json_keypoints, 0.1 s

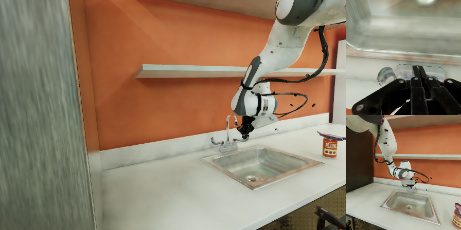R 659 -251 114, 44 -17 -88, 2 98 -18, 0. Camera -62 465 374, 92 -37 -12, -37 -93 -6
{"arm": {"points": [605.9, -231.1, 219.4, 658.8, -261.4, 115.5, 659.2, -241.3, 111.9]}}

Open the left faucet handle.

{"arm": {"points": [610.5, -149.1, 235.5, 668.2, -172.6, 132.4, 668.7, -152.7, 130.1]}}
